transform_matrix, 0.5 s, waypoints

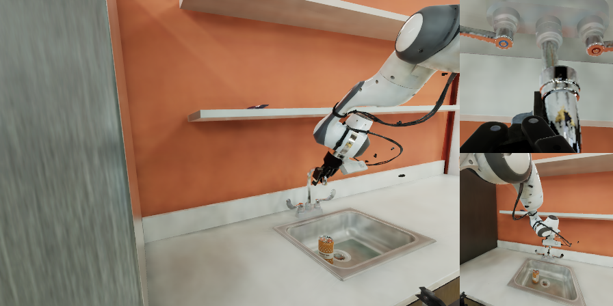R 710 -282 292, 53 8 -84, -14 99 0, 50. Camera -48 455 590, 92 -37 -15, -38 -92 -4
matrix: -0.834 -0.141 0.534 0.710 -0.116 0.990 0.080 -0.282 -0.540 0.005 -0.842 0.292; gripper: 0.050

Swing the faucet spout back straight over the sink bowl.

matrix: -0.850 -0.030 0.526 0.693 -0.022 1.000 0.021 -0.262 -0.526 0.006 -0.850 0.296; gripper: 0.049
